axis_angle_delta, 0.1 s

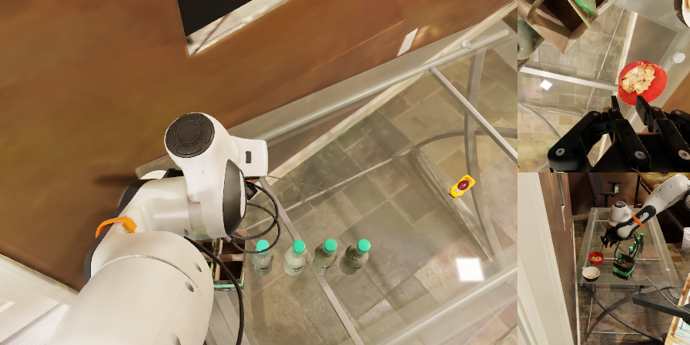R 647 -44 166, 25 -12 -96, 68 73 8, 30. Camera 266 -104 958, 45 1 -89, 2 -100 -1

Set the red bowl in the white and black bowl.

position: 3.8 -2.2 -3.8; rotation: 0.69 0.21 0.69 11.9; gripper: 2.8
